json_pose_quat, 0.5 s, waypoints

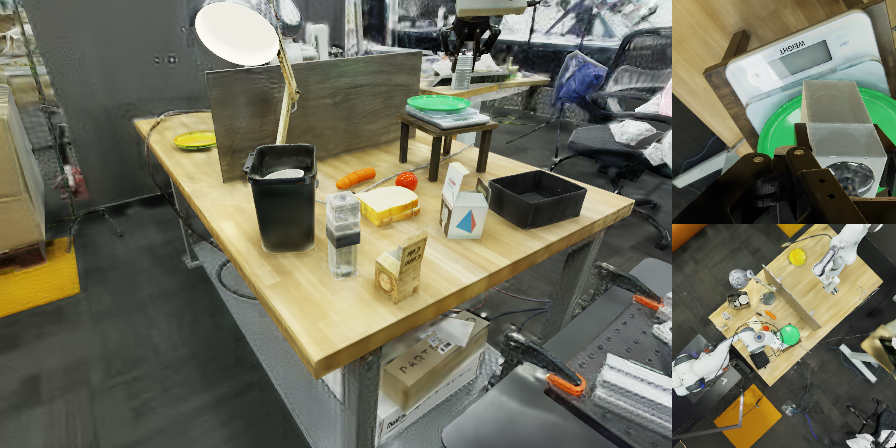R 679 -290 293, 20 -18 -96, 61 79 -2, 38. Camera 19 563 441, 71 -50 -49, -58 -81 -1
{"arm": {"position": [0.679, -0.290, 0.293], "rotation": [0.123, 0.320, 0.938, -0.052], "gripper": 0.038}}

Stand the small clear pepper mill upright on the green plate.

{"arm": {"position": [0.747, -0.315, 0.276], "rotation": [0.126, 0.298, 0.945, -0.039], "gripper": 0.000}}
